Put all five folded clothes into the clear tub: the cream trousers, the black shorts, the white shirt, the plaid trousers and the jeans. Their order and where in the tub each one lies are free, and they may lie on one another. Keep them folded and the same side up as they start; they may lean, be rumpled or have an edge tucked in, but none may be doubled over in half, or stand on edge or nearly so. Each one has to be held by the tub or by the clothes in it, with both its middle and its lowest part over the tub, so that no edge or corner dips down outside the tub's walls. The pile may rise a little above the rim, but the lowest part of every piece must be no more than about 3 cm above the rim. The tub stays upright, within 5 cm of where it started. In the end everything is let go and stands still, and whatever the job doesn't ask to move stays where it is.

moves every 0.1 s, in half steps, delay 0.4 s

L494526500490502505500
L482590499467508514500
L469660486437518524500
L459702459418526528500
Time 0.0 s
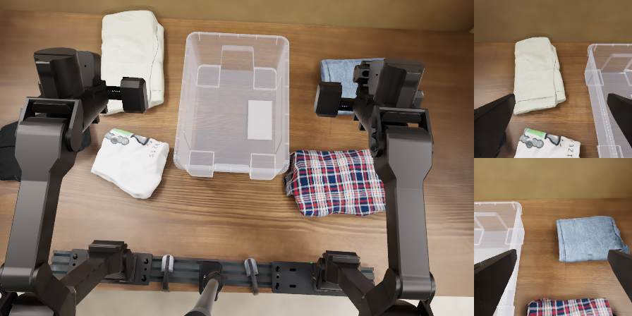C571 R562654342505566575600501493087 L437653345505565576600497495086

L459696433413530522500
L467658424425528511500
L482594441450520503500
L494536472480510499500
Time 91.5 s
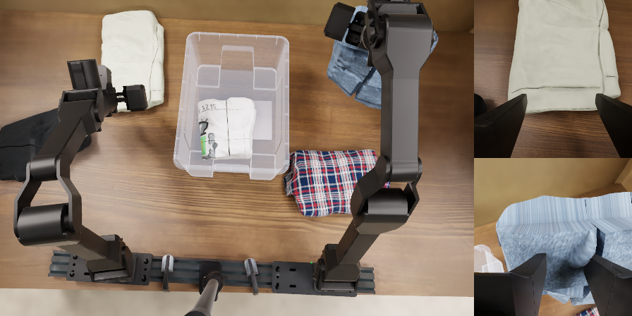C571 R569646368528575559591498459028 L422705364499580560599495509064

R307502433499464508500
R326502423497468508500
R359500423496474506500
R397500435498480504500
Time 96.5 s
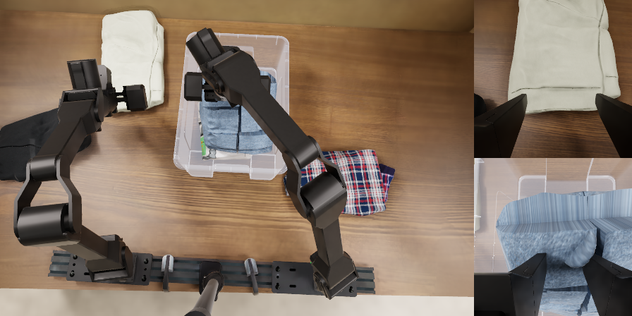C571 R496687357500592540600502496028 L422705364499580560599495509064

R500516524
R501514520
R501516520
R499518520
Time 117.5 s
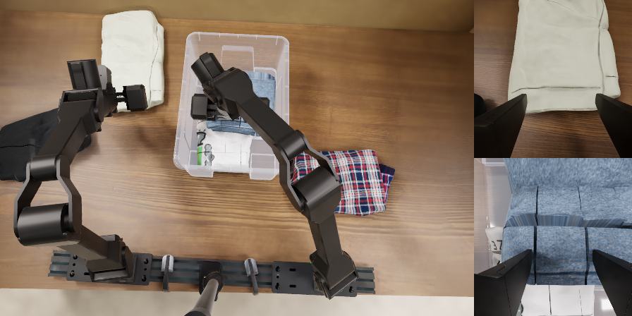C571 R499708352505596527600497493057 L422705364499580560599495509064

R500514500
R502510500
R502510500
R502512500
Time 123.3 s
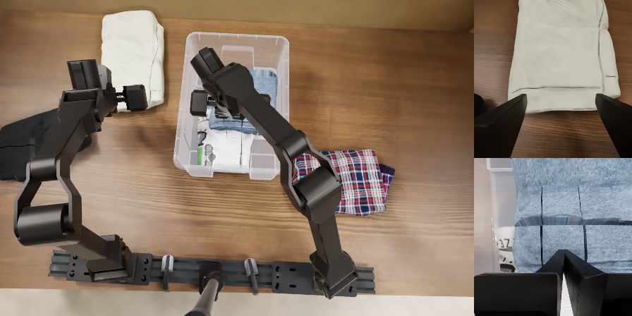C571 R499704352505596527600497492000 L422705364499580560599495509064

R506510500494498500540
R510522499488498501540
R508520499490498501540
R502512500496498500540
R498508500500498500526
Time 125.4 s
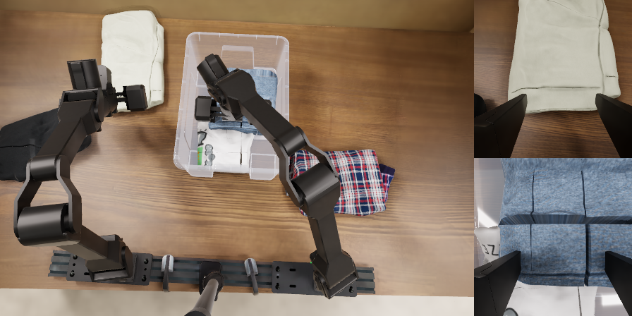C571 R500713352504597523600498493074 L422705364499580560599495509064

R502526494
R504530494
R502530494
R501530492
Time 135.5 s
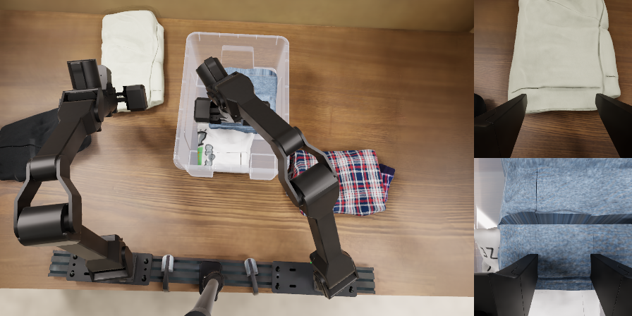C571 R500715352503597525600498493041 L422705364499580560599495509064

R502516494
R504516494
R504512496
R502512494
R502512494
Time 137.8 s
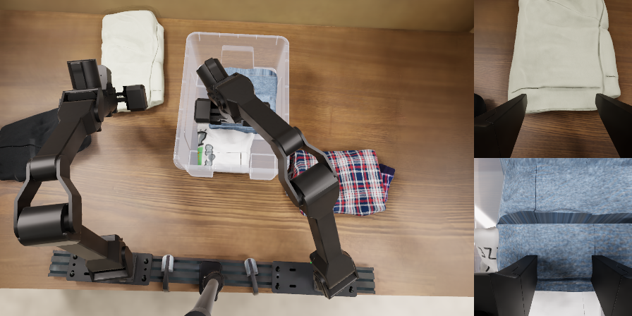C571 R500716352503597525600498493040 L422705364499580560599495509064

R503518492
R504518494
R504516494
R505518492
R503518492
R503518492
R506518494
R503518492
R503518492
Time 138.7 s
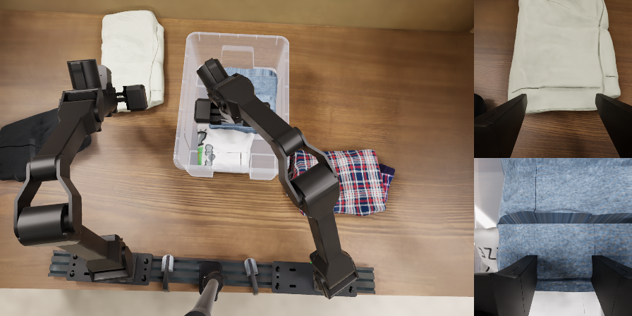C571 R500716352503597525600499493040 L422705364499580560599495509064

R506518494
R506518494
R506518494
R503518492
R503518492496500498494
R506518494496500498494
R506518494496500496487
R505518492494500496487
R505518492494500496487
R504518494496500498487
R506518494496500498487
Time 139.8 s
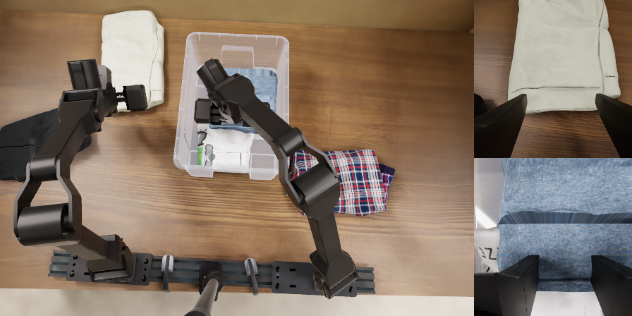C571 R500716352503597526600499493036 L422705364499580560599495509064

R506518494496500496494
R505518492496500496494
R506504494496500498494
R503494492494500498504
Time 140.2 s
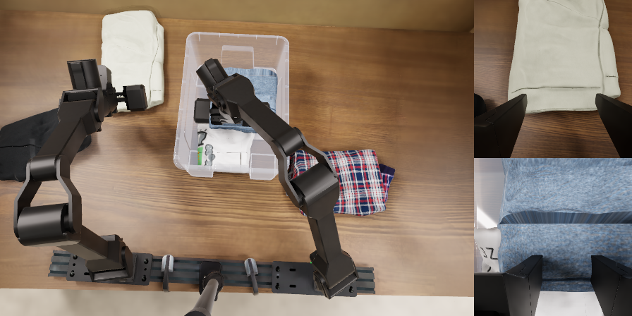C571 R499716352502597526600499493032 L422705364499580560599495509064

R504486496
R504480496
R500482498
R500480500
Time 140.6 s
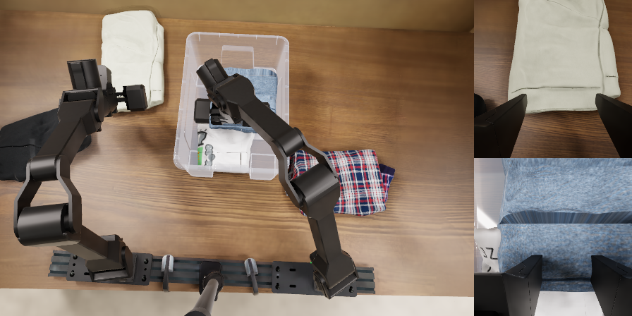C571 R499716352503597524600499493033 L422705364499580560599495509064

R500474502
R500468506
R500466504
R500468504
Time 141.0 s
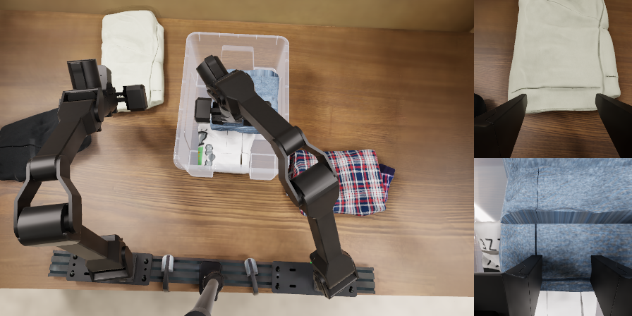C571 R500713351504598521600497493033 L422705364499580560599495509064

R498480502
R498490502
hold
hold
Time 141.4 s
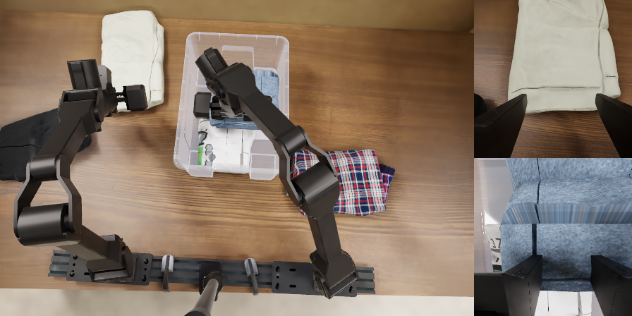C571 R500708352504598521600497493033 L422705364499580560599495509064

hold
R498488506504500500500
R499478512506498500500
R497474516508498501500
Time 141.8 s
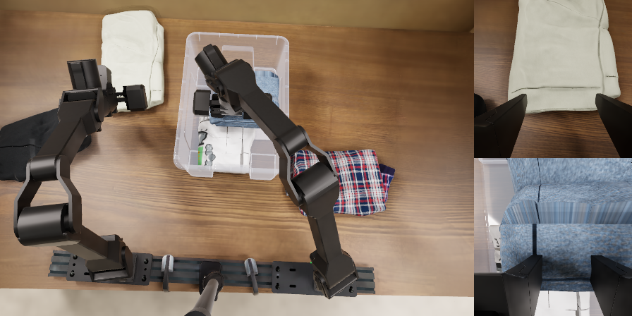C571 R500706352504598521600497493033 L422705364499580560599495509064

R497474516508498501500
R497474516508500499500
R497472518508500501500
R497472518508498501500
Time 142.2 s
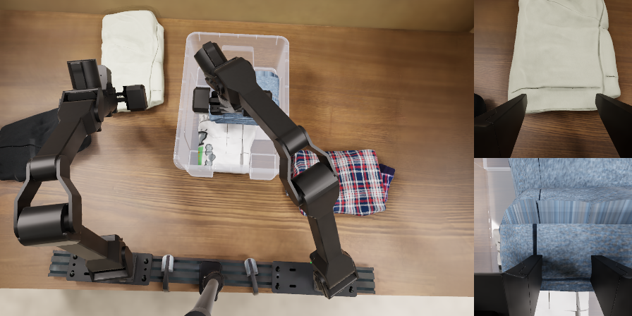C571 R500704354504597524600497494033 L422705364499580560599495509064

R499484510
R497484510504500500500
R497480514506500500500
R495474518510498501500
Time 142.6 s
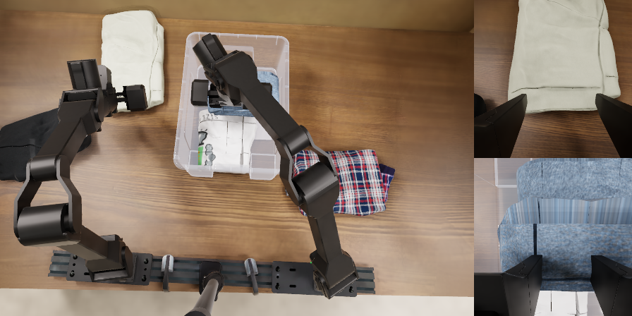C571 R499698358503595530600498494033 L422705364499580560599495509064

R497474518510498501500
R497474520510498501500
R497472520510500501500
R497474518508500501500
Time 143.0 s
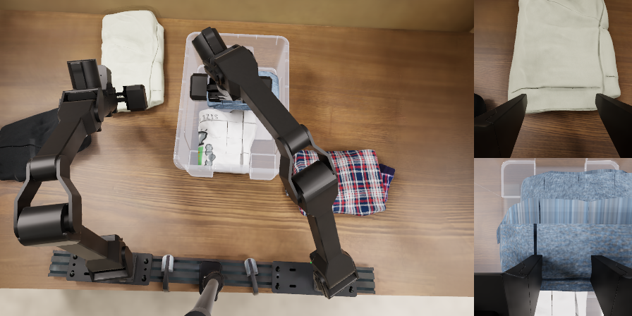C571 R499695360503594533600498495033 L422705364499580560599495509064

R495482514506500502500
R497484514508498501500
R497484520510498501500
R498480524512498501500
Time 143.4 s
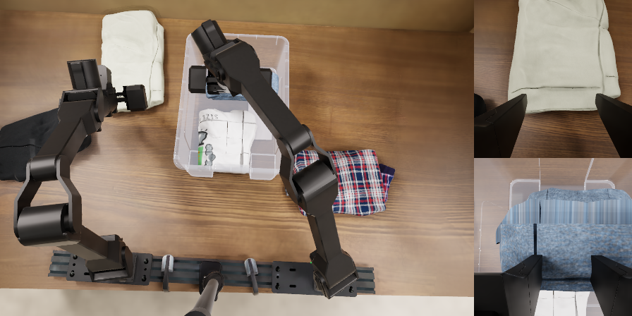C571 R498690364502592539600499496033 L422705364499580560599495509064

R498476524514500501500
R498478524514500501500
R498478524512498499500
R497480520510498501500
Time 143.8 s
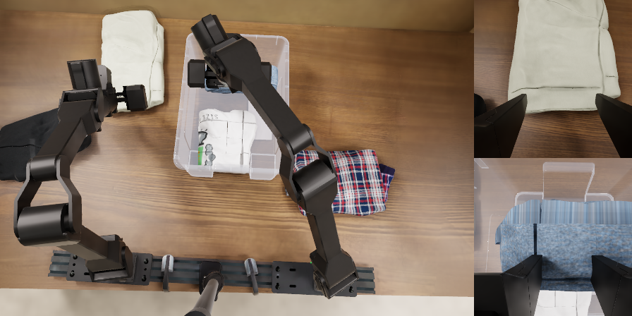C571 R498687368501589545600501497033 L422705364499580560599495509064

R497482520512500501500
R499486522512500501500
R498478524514498501500
R498478526514498501500
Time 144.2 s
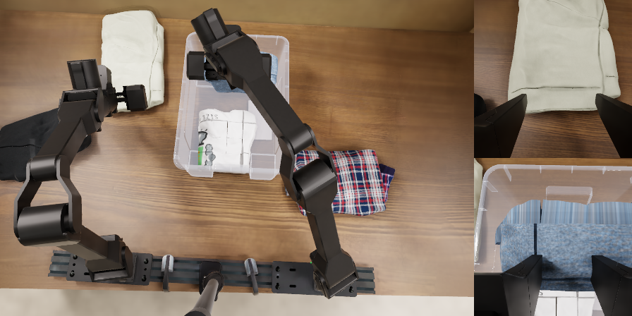C571 R497683372500586551600501498033 L422705364499580560599495509064

R498478526514500501500
R500480524514500499500
R499488514508500499500
R498496504
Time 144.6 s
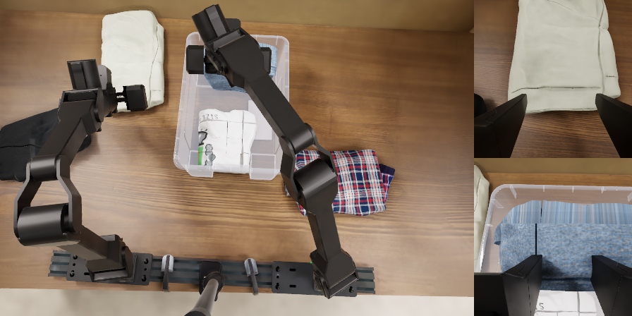C571 R497681376499582558600502499033 L422705364499580560599495509064

hold
hold
hold
hold
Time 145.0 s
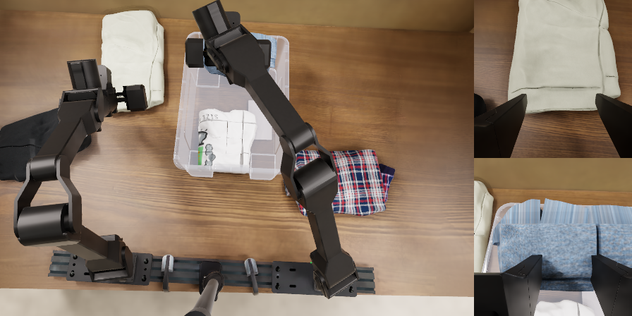C571 R497678380499578563600501499033 L422705364499580560599495509064

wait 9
R499510492496500500500
R501518484490500501500
R501528480486500499500
R501528480486500499500
R499530480486502499500
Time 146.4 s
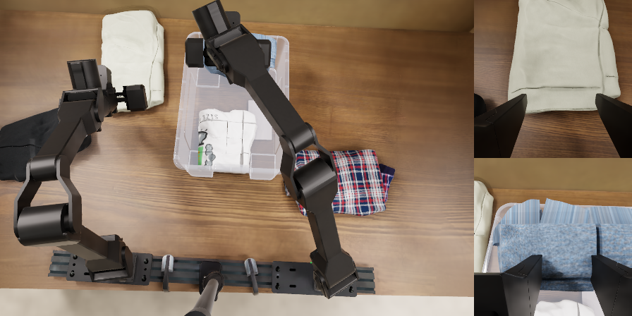C571 R497678380499578563600501499033 L422705364499580560599495509064

R499520486490502501500
R501516482490502499500
R500514476490500497500
R498514472488500497500
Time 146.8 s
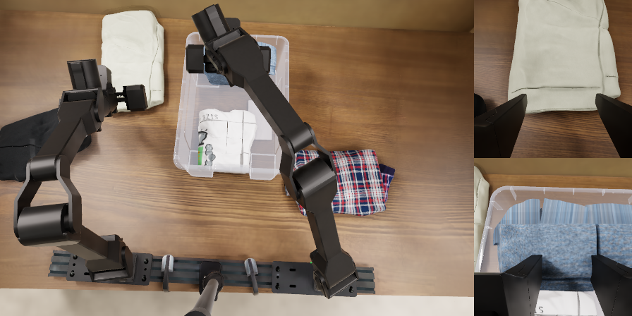C571 R497682376500582557600501499033 L422705364499580560599495509064

R498516472488502499500
R500514472488502499500
R500516472488502497500
R498512476490502497500
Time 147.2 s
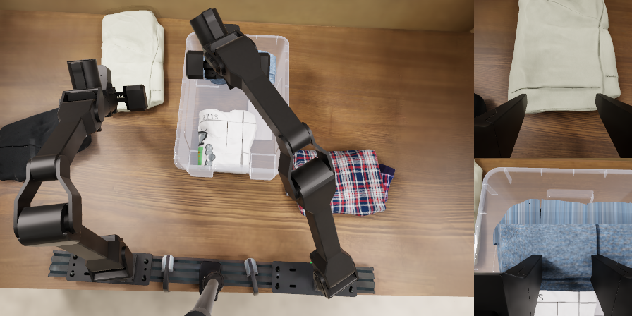C571 R497685372501586551600500498033 L422705364499580560599495509064

R498512476490502499500
R500516476488500501500
R500518472484500499500
R498518472484500499500
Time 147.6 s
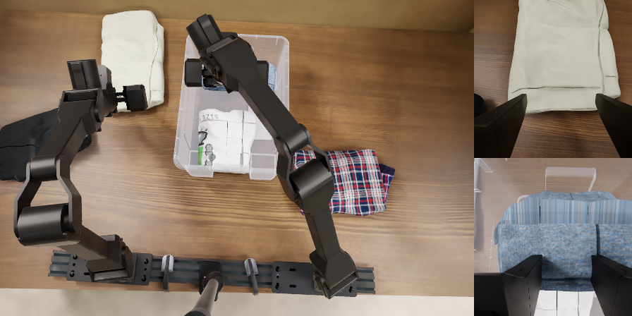C571 R496687366503590543600498496033 L422705364499580560599495509064

R498516472486500499500
R500516476488500501500
R500518476488500501500
R498518476488500501500
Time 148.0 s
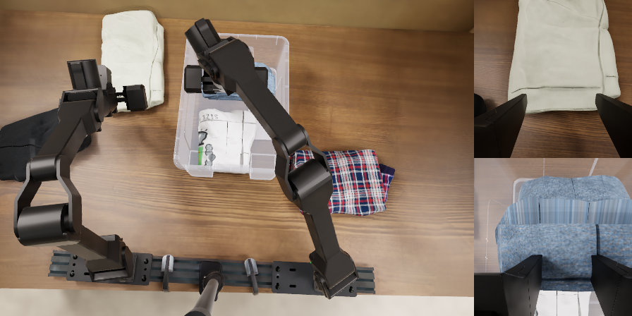C571 R496690362504593536600498496033 L422705364499580560599495509064

R498518474486500499500
R500518472486500499500
R498520472486500501500
R500522472486502501500
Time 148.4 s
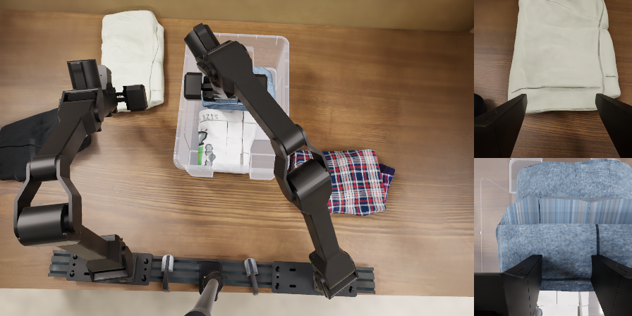C571 R496693357503596528600498496033 L422705364499580560599495509064

R499514480490500501500
R499514480494500500500
R499516478494500500500
R500524476494500500500
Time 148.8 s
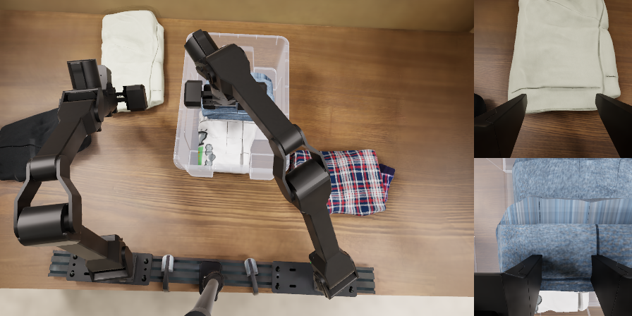C571 R496696352503598520600497496033 L422705364499580560599495509064

R500524476494500500500
R500526474492500501500
R500528474492500501500
R500530472492500501500
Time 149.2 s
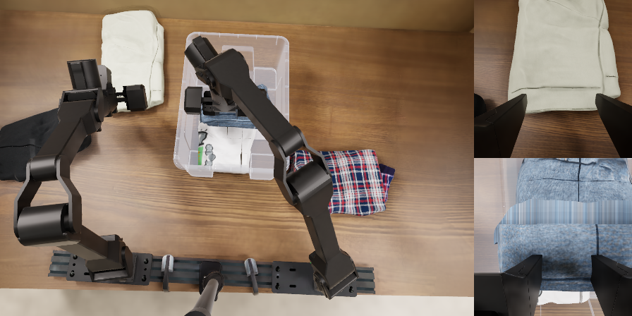C571 R496698348503599516600498495033 L422705364499580560599495509064

R500532472490500501500
R500530474490500501500
R500532474492500501500
R500534472494500500500
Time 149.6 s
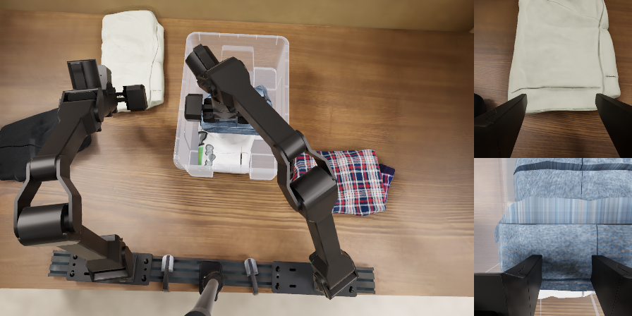C571 R496700344501599515600499496033 L422705364499580560599495509064

R502534472494500500500
R502536472492498499500
R500534476492500501500
R498522476
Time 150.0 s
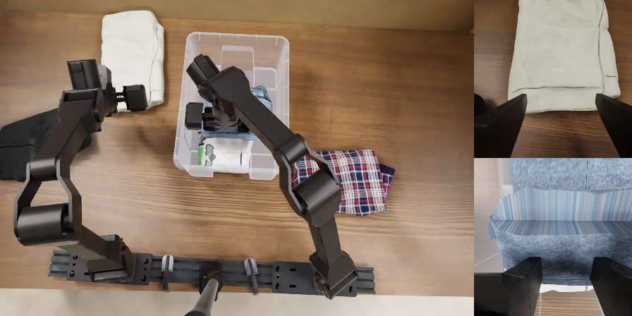C571 R495704339500599511600501495033 L422705364499580560599495509064

R499520478496500502500
R499512486496500500514
R502504494498500500510
R500502498500500500505
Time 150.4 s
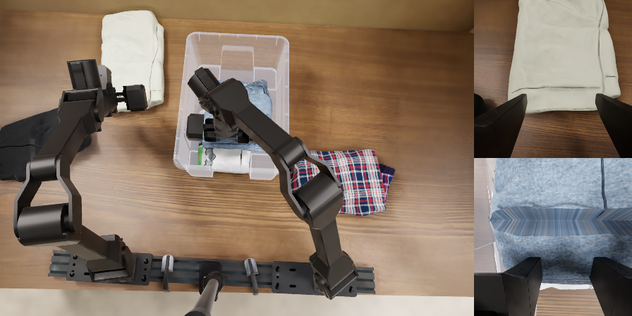C571 R495710335499600507600501496033 L422705364499580560599495509064

hold
R500502498
R502502496
R502490498
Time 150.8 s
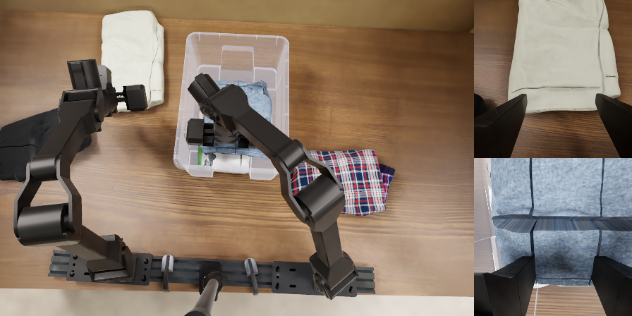C571 R495712332499600506600502495044 L422705364499580560599495509064

R502478498
R500468498
R500468498
R500468498
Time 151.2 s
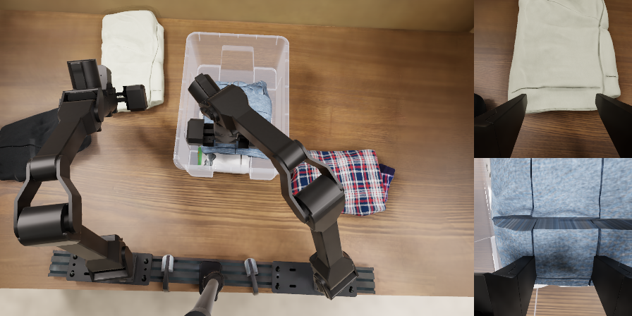C571 R495712332499600506600502495044 L422705364499580560599495509064

R500474498502498502500
R502476498
R500472498
R500468500
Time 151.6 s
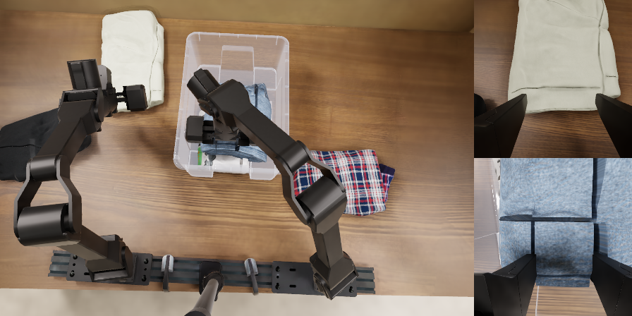C571 R495706332499600506600501495044 L422705364499580560599495509064

R500468498502500502500
R500470498
R500468498
R500476500
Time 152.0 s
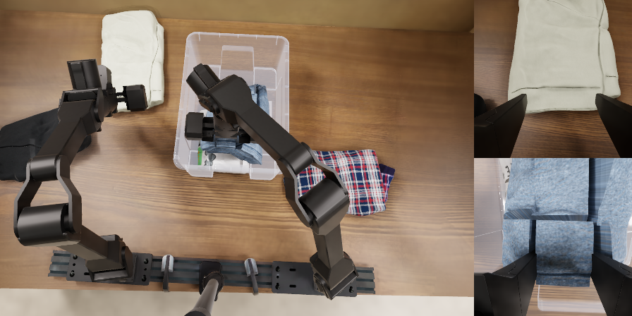C571 R495701332498600507600502495044 L422705364499580560599495509064

R500476500502500502500
R500474500
R500468498
R500468500502500502500
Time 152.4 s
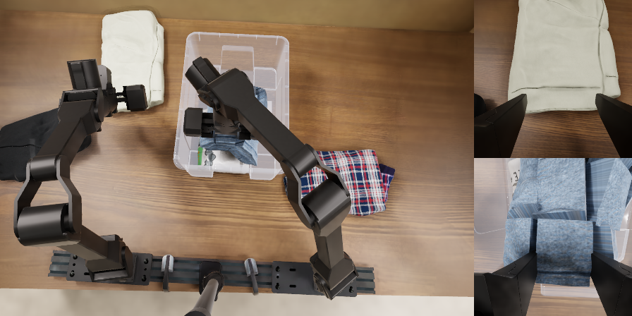C571 R495695332498600508600503496044 L422705364499580560599495509064

R500470498
R500470498
R500470500502500502500
R500484500
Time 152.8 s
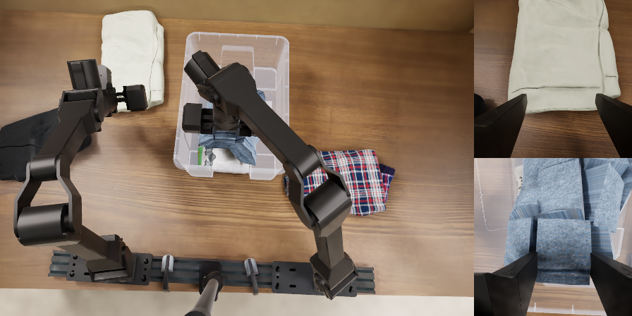C571 R495690332497600509600504496044 L422705364499580560599495509064

R500496500
hold
hold
hold
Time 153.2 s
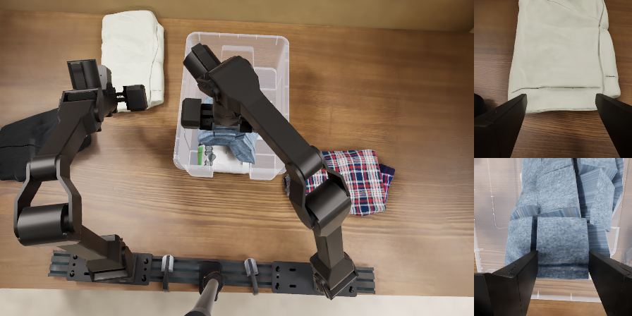C571 R495684332496599510600504496044 L422705364499580560599495509064

hold
hold
hold
hold
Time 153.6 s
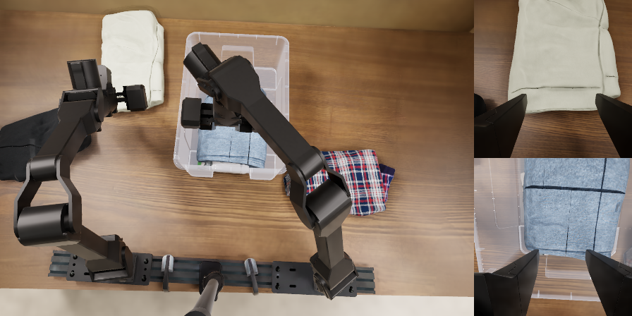C571 R495684332496599510600505496044 L422705364499580560599495509064

R512500503500504500500
R545502509500520498500
R591504516502542494500
R631508517504560494500
R661512507505572492500
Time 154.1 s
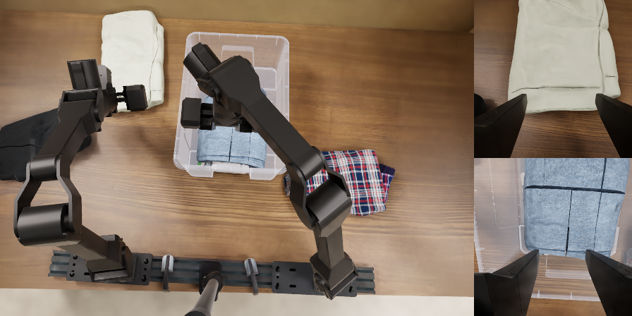C571 R495684332496599510600505495044 L422705364499580560599495509064

R676518490503580490500
R679520472503584490500
R667526455505582490500
R648528442505576490500
